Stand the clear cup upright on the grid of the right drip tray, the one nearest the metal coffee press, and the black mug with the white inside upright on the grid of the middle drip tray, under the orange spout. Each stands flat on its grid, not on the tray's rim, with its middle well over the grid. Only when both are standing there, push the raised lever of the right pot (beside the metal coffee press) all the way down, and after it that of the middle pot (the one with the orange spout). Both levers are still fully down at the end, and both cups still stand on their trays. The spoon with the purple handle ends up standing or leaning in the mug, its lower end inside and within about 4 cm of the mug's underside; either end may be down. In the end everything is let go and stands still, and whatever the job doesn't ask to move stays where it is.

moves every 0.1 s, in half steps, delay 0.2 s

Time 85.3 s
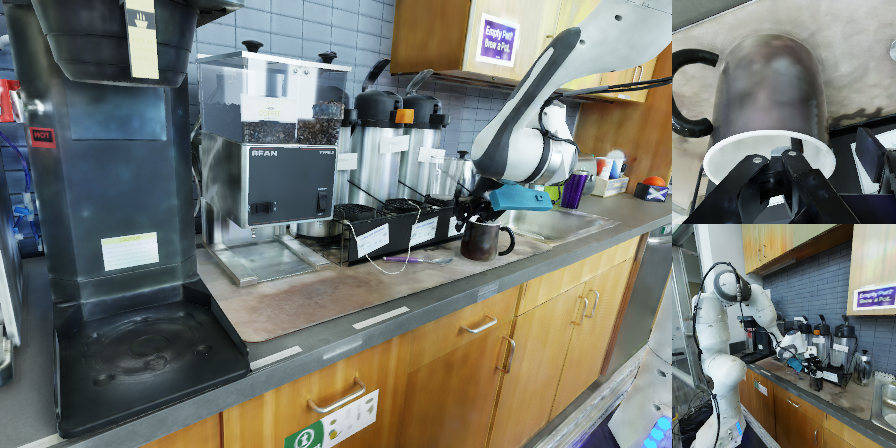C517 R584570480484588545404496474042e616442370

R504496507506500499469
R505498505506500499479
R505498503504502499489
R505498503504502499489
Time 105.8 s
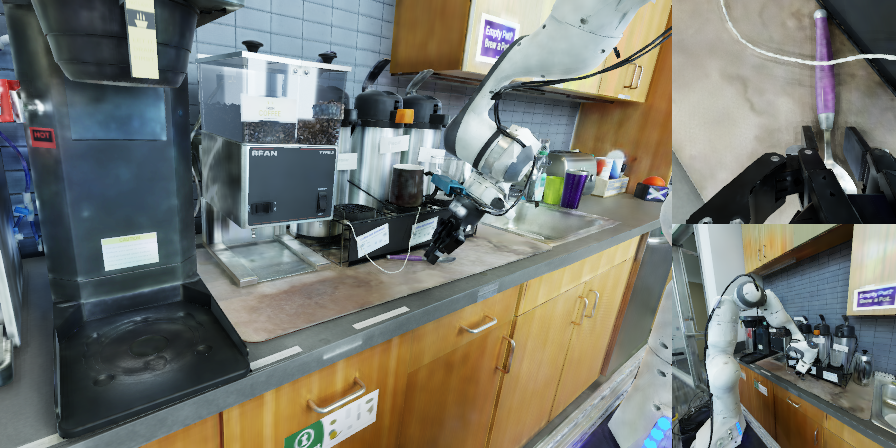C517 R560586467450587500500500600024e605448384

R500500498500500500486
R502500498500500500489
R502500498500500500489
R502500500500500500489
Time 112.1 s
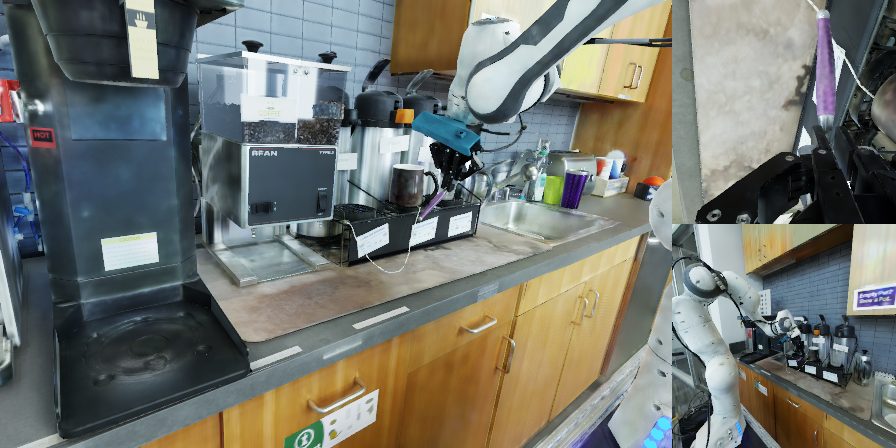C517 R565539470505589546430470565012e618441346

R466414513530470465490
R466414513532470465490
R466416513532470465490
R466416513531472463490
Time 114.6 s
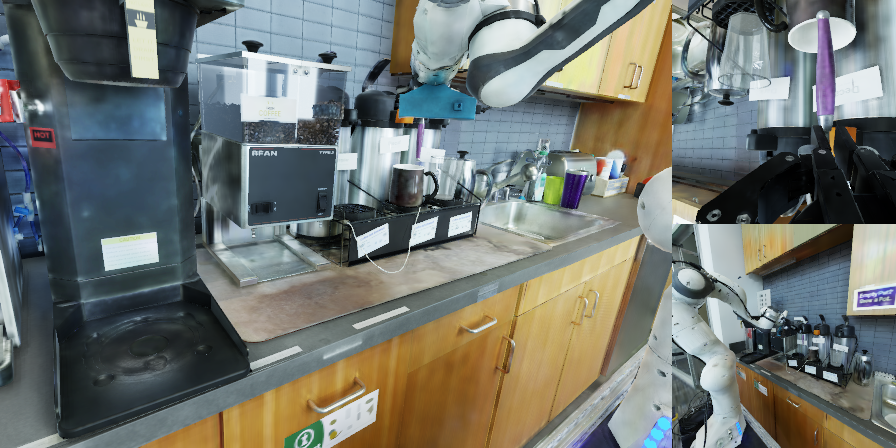C517 R549501478512548587401501514012e611443334

R500504598506500501490
R496518599
R491536573
R485544548
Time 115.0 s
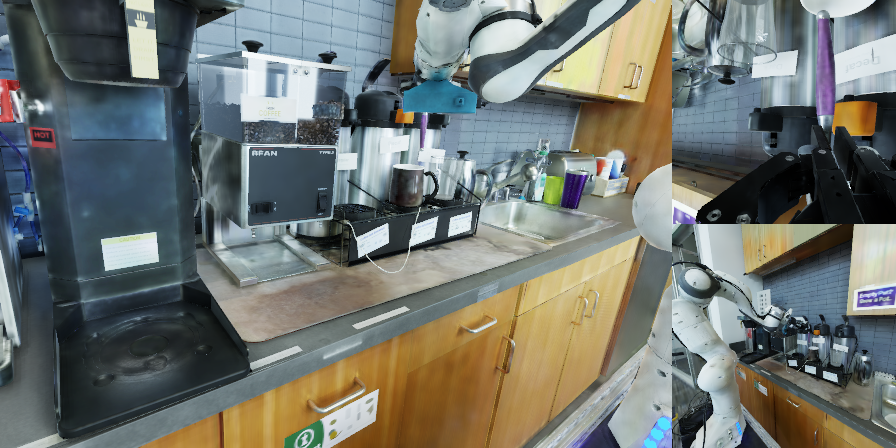C517 R553498490513544589401503514012e609442340

R483548526
R484546513
R488548511
R494552509
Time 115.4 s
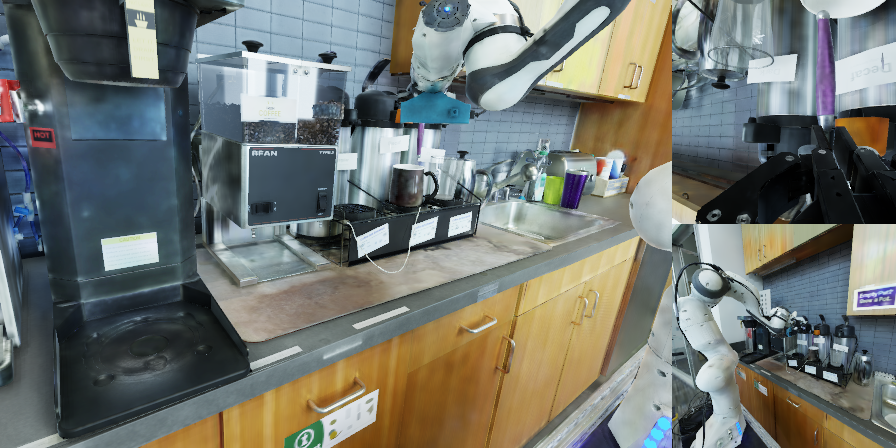C517 R552503495513544589401502513012e608441348

R498560511497500505490
R500566510495502505490
R500574510491502506490
R499578513487502505490
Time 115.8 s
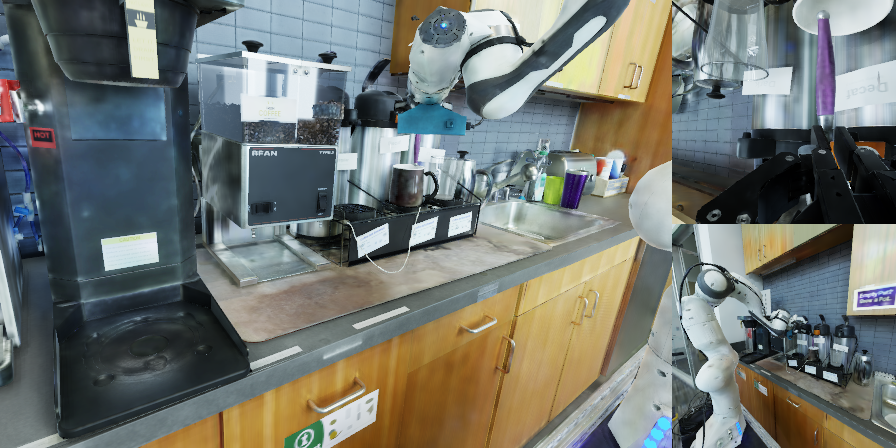C517 R552509496512545588401502513012e608441352

R499584515485500505490
R497586517483500506490
R497574517485500505490
R495558517487500505490
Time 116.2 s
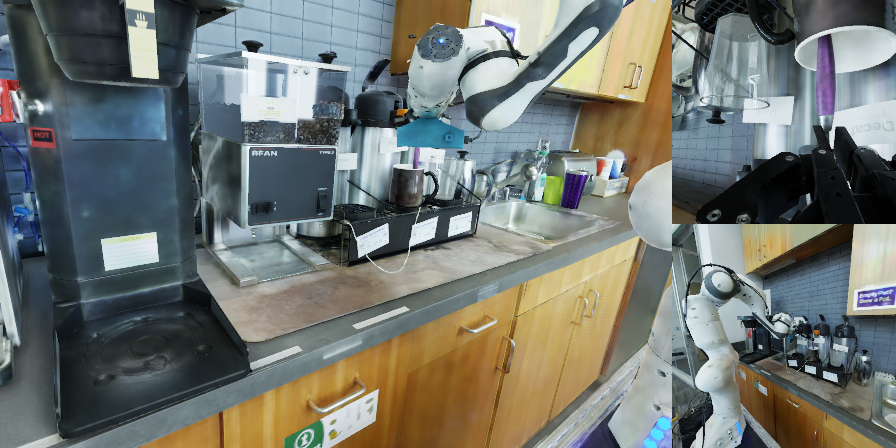C517 R552519497512551585401502513012e608441357

R493538516491500506490
R492522512495500505490
R494514509496500503523
R493512508496500503523
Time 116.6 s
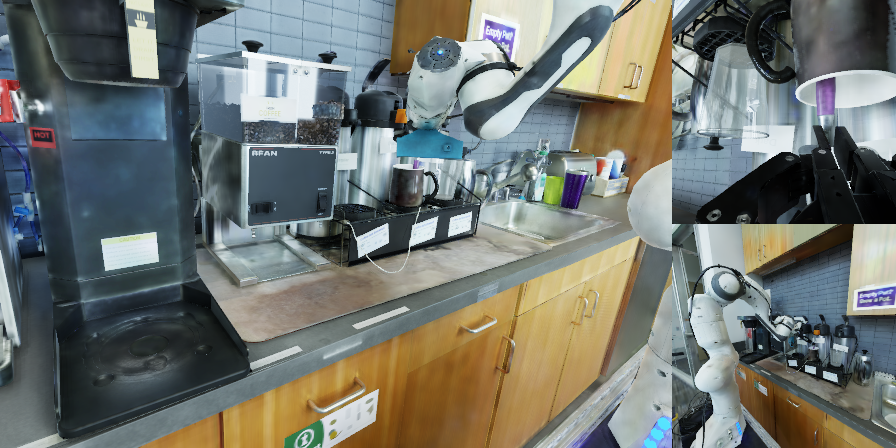C517 R552525498512555583401501513012e608442361

R495512507496500503523
R495512505496500503514
R497512505
R496510503
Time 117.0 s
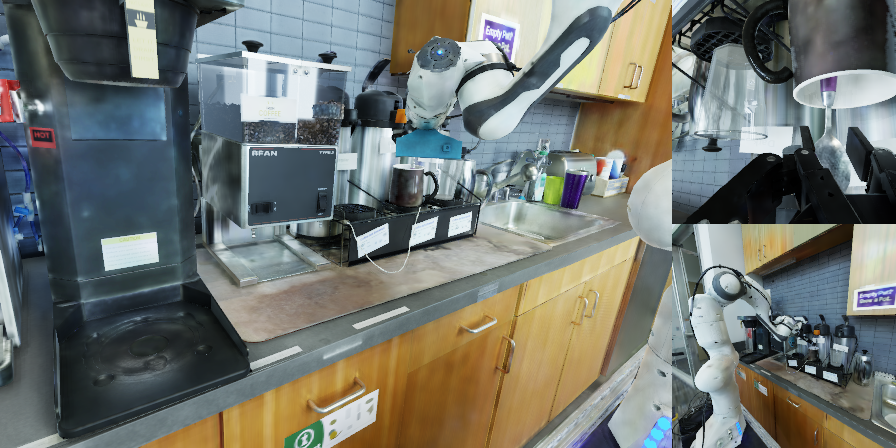C517 R552526499511555583401501513036e608442362

R496506501
R496502499
hold
hold
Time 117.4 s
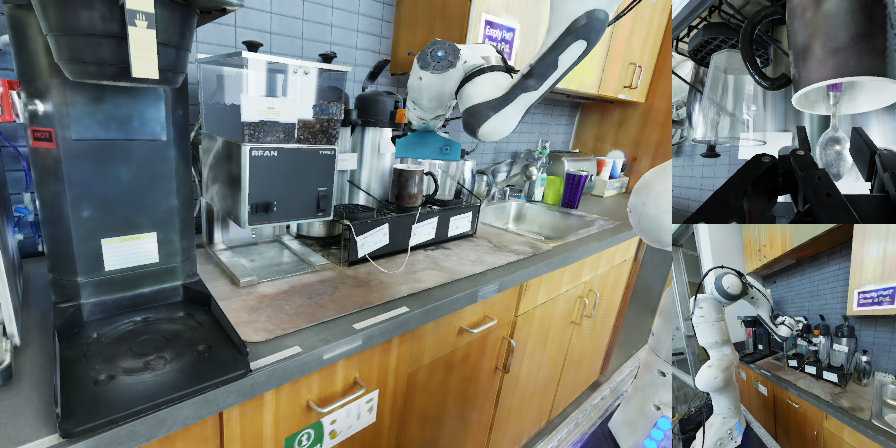C517 R552527499511556582401500513036e608442364

hold
hold
R499472478
R497444456
R502408451
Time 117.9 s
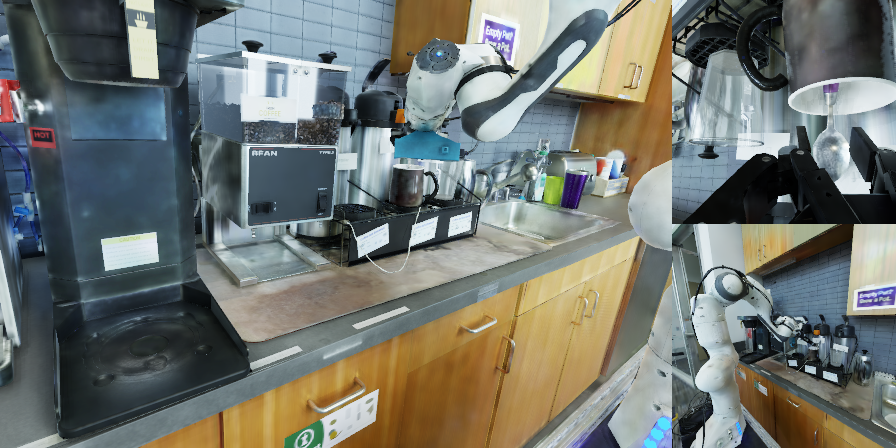C517 R551527499510557582401500513036e608442362

R514382450
R538370476505498497492
R555368501503496495492
R563376530501494496488
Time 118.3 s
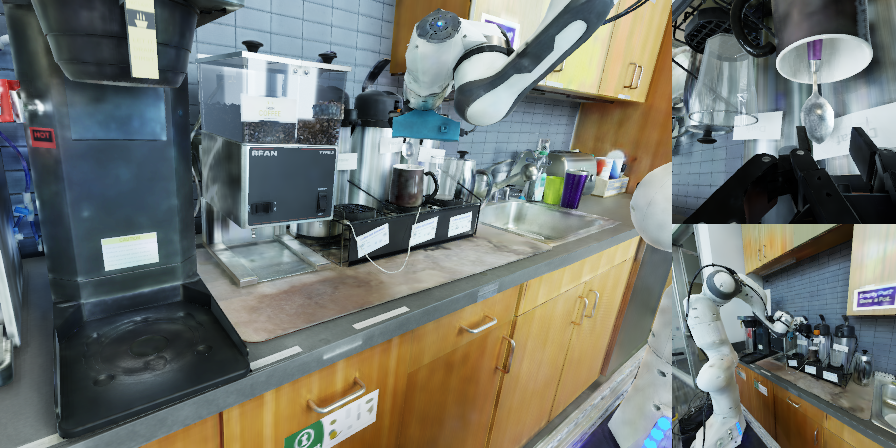C517 R549512496509557581401499512034e609441355

R557380549502492498495
R545388570500492498490
R534394585500492498495
R523404599498490498489
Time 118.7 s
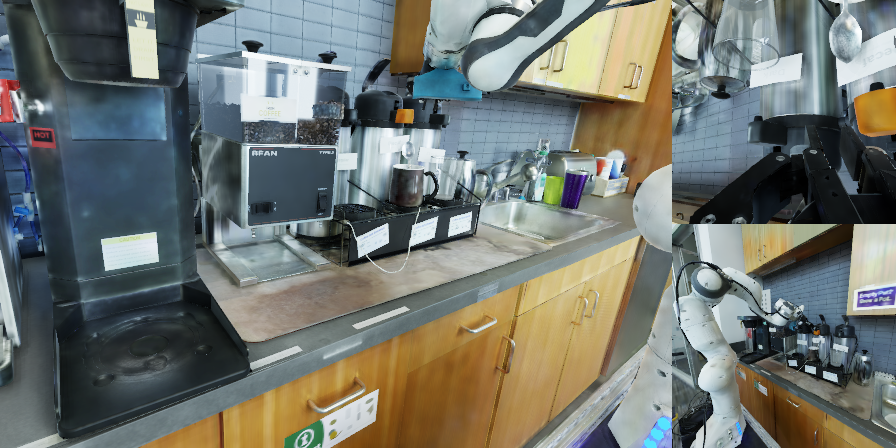C517 R559492502508556582400499510022e612441350

R513414614498490498494
R509420623495492497490
R508422627495492497495
R506422629495492497489
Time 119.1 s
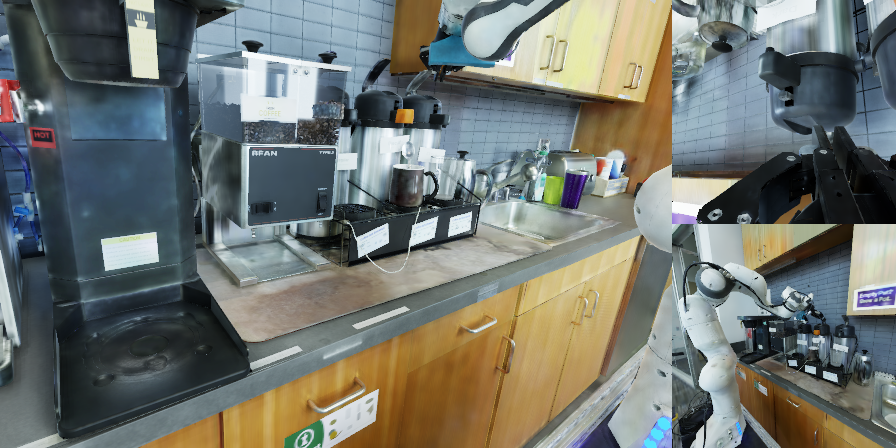C517 R565475516504556583400499505011e613441358

R507420631495494497494
R501446596495496497495
R494474560
R490496529
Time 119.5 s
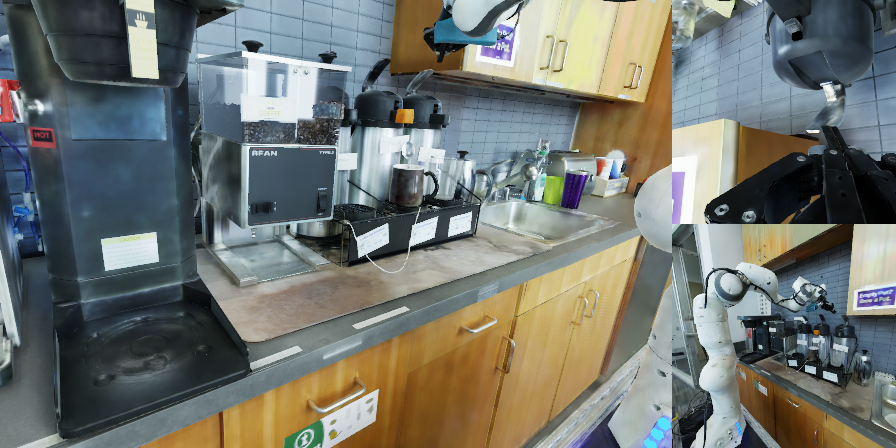C517 R567463533501556583400500501000e612443371

R492504510
R496504501
R500504498
R500504498
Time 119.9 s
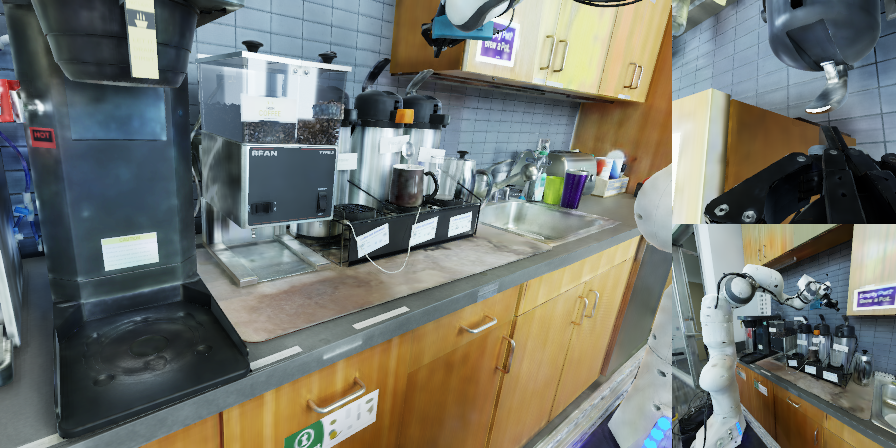C517 R566462537500556583400500500000e611444376

R500504500
R500504500
hold
hold
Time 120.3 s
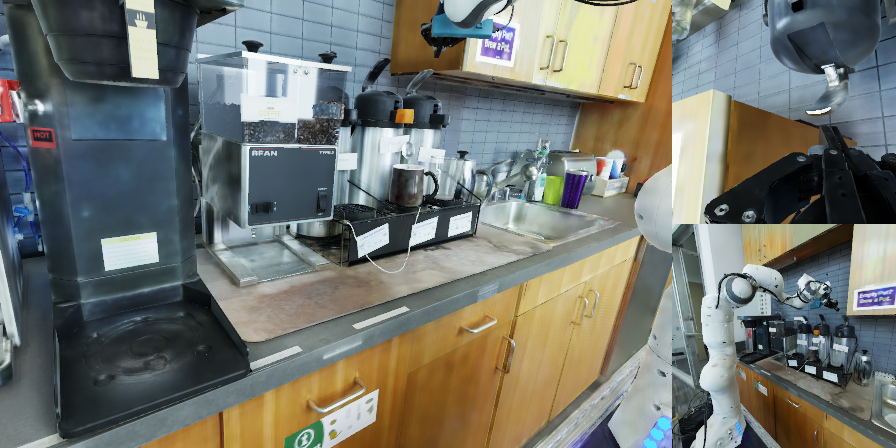C517 R566462537501557582400501501000e611444377

hold
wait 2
R496498529
R494496558500504500500
R491496586
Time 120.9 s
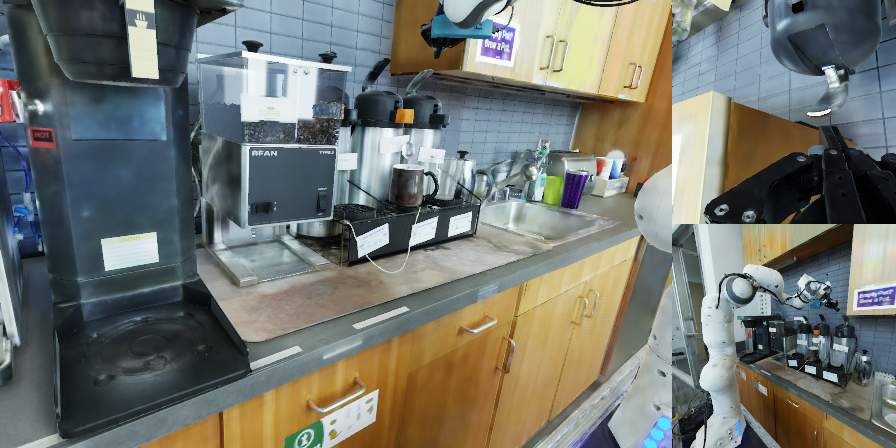C517 R566462537501557582400501501000e611445379

R491498575
R489514576502504500500
R489528576
R495544552
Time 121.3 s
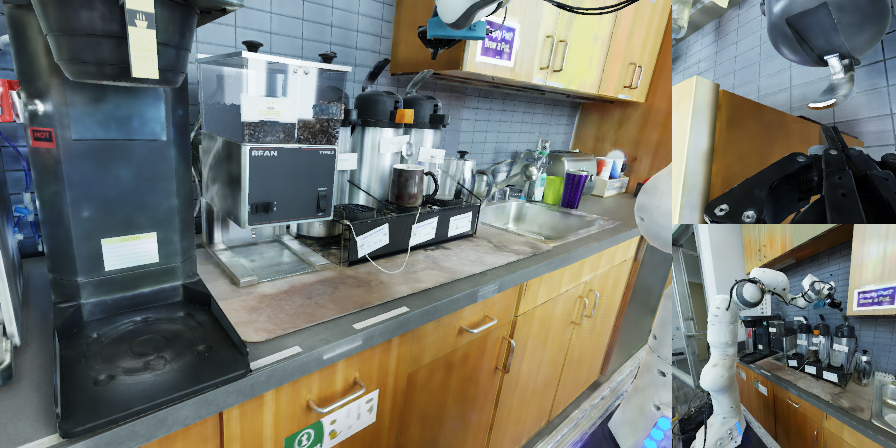C517 R566463546502559581400499503000e609448387

R502558530504504497500
R511560502505504497500
R515560483508504498500
R518564470508504498500
